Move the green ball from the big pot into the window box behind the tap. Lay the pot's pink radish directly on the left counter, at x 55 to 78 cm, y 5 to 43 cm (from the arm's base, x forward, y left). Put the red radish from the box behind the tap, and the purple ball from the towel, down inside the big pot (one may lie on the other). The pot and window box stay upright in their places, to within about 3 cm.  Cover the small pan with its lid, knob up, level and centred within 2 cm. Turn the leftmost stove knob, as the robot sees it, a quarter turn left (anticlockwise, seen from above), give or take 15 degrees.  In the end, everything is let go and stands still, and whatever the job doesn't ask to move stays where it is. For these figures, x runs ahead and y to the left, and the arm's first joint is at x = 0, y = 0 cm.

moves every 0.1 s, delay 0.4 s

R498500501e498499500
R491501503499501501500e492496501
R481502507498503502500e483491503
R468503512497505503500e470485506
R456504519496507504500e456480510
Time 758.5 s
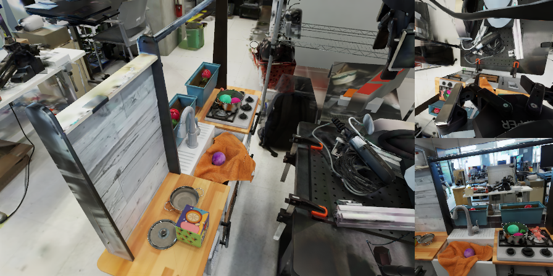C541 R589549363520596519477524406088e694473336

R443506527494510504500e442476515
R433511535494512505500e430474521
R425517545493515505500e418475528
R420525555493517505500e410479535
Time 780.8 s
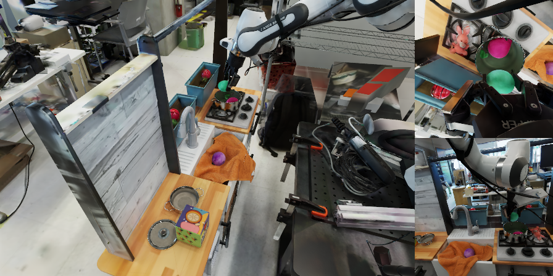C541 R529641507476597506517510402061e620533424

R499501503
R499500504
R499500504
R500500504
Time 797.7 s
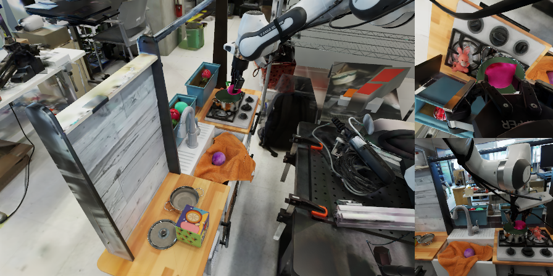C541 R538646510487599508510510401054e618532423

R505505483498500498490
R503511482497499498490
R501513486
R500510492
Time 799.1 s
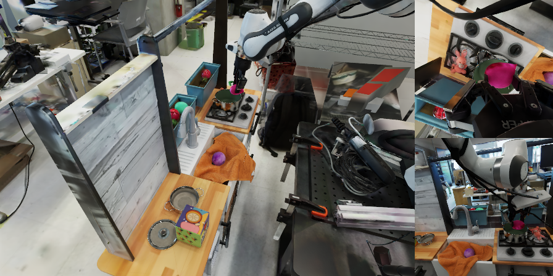C541 R540644507488599510509511401054e620526423

R500502500
hold
hold
hold
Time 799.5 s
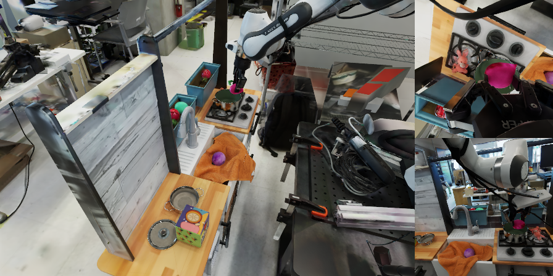C541 R540644508487599510508511401054e620526423

hold
hold
hold
R499499484499502500490
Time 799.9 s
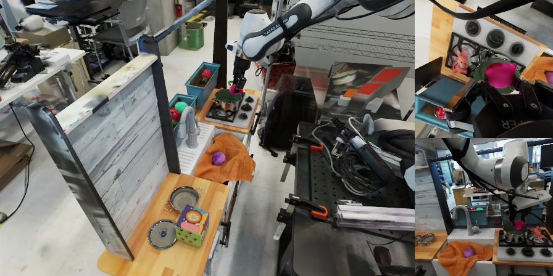C541 R539644508487599510508511401054e620527423

R497499469499504500490
R498499470499504500490
R499496462499506499490
R500492456500508499490
R500491450500509499490
R504491458501507499490
R506491458501508498490
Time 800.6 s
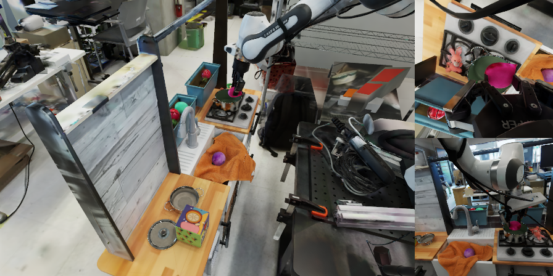C541 R538646502487599508507509401054e619525422

R508492457501509498490
R508493453501510498490
R509493461502508499490
R508493460502508499490
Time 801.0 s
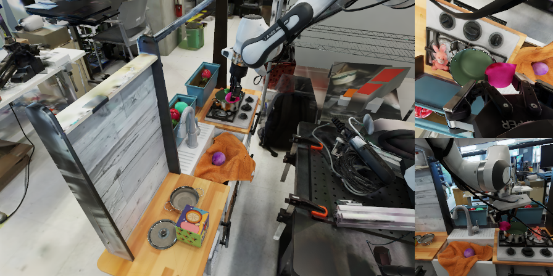C541 R534646489487599506501507400054e617519419

R508493459501509499490
R507494455501510499490
R508494464501509499490
R506494462502509499490
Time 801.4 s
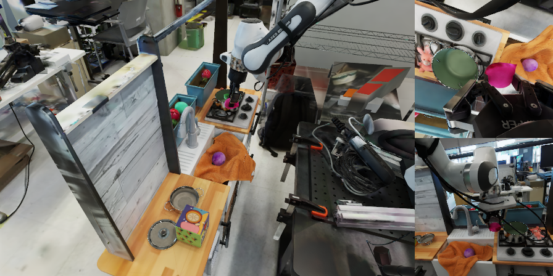C541 R532646478488599506496505400054e615514416

R506495461502510499490
R504496456501511499490
R506495465501509499490
R505495464501509500490
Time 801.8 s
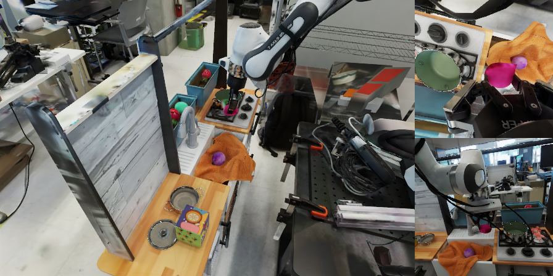C541 R530646466489599505490504401054e613510412

R505496464501510500490
R504497459501511500490
R505496466501509500490
R504496465501509500490
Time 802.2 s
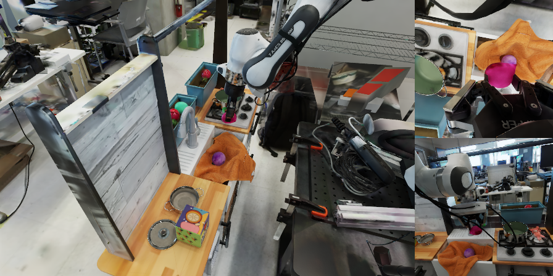C541 R528648454490599505484503401054e609507407

R503495464501510500490
R502496460501512500490
R504495468501510501490
R503495466501510501490
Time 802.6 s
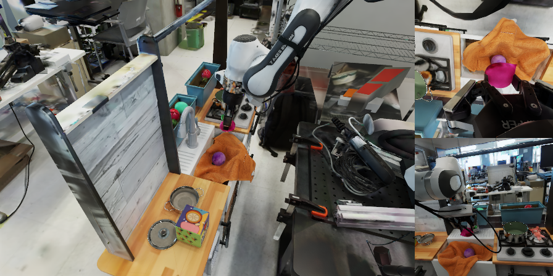C541 R525649443491600504478502402054e606505403

R503495464500511501490
R503496460500512501490
R504495468500510501490
R503495467500510500490
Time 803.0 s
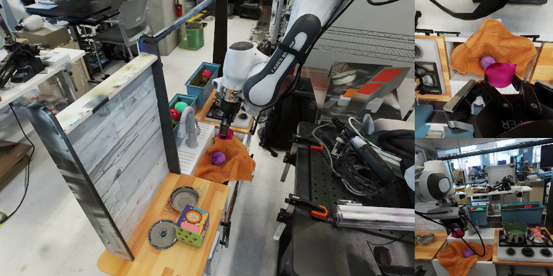C541 R523651431492600504473502404054e602504397

R503495466500511500490
R501496462500512501490
R503495470501510501490
R503495468500511501490
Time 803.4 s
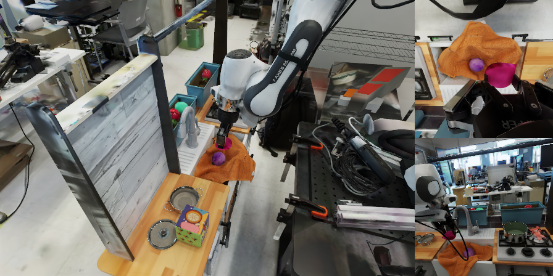C541 R520652419493600503467501406054e598503392

R503496467500511501490
R501496463500512501490
R503495472501510501490
R501497470500511501490
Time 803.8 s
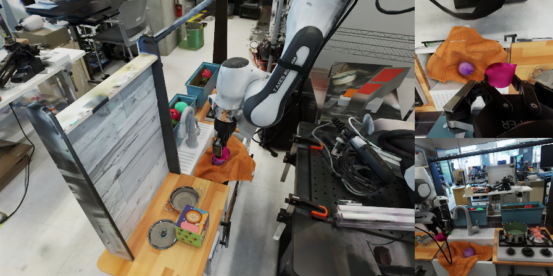C541 R518654408494600503461500408054e595503386

R500499469500512501490
R500501468500513501490
R499506467500511501490
R498510468500510501490
